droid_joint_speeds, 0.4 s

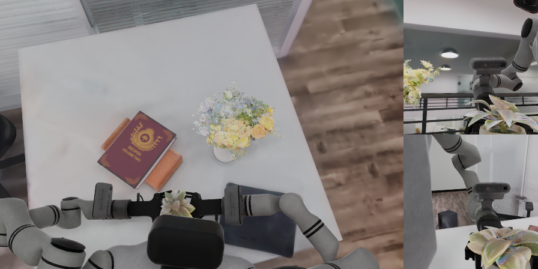R joints 14 87 -122 -107 -67 -55 100, 179 28 194, -10 93 -34, 99 11 0, 62. L joints -16 -81 165 74 168 -75 -200, 178 38 212, 10 -98 17, -99 -11 0, 63. Camera 32 -36 1234, 35 2 -94, 11 -99 2

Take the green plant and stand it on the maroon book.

[-0.03, -0.04, 0.05, 0.04, 0.08, -0.08, -0.09, 0.00, 0.00, -0.01, 0.00, 0.00, 0.00, 0.00, 0.01, 0.67]
